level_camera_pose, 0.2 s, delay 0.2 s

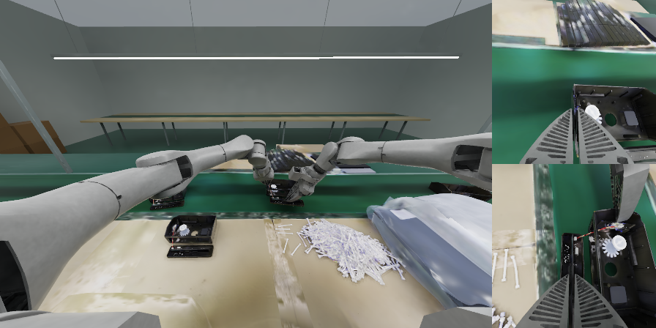R 229 519 589, -34 91 25, 13 -22 97, 5. L 119 482 692, 23 81 54, 97 -17 -16, 6. Base. Camera 595, 0 46 89, 100 0 0
R557630397466591525513478597005 L530620423523581554597483484006 B500500500

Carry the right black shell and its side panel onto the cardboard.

R549628389465591522511480597000 L522620414522581555597483485000
